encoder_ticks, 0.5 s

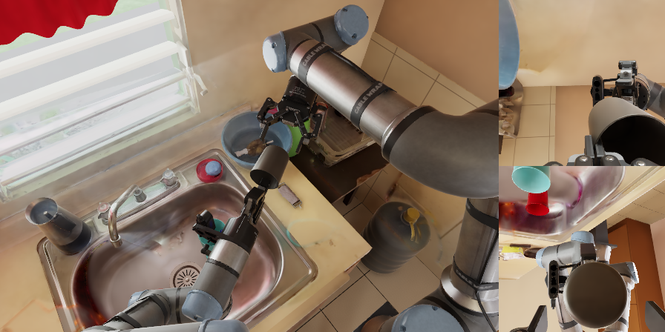R joints -97 -114 -75 -134 136 29, 478 -310 451, -46 78 -42, -86 -50 0, 88. L joints -119 -129 -117 69 59 -92, 437 -242 401, 50 -86 5, -2 4 100, 5. Camera 128 18 1050, 47 -33 -82, -57 -82 0
940,749,1198,525,3597,2373,88,693,583,712,2837,2723,1003,5

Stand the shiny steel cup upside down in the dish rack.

976,797,1095,606,3626,2406,87,693,583,712,2837,2723,1003,0
